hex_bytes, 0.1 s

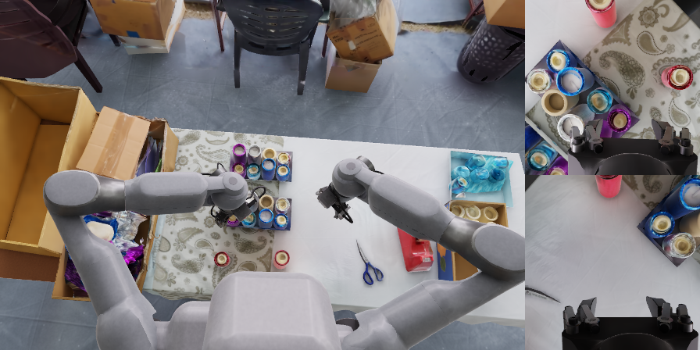R 230 1143 325, 0 100 0, -65 0 76, 70. L -83 1144 293, 1 100 -1, -76 0 -66, 70. Camera 1326, 1 93 36, 100 -1 0

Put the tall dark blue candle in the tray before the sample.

8008008008008008003817FA7F77FE800800800382
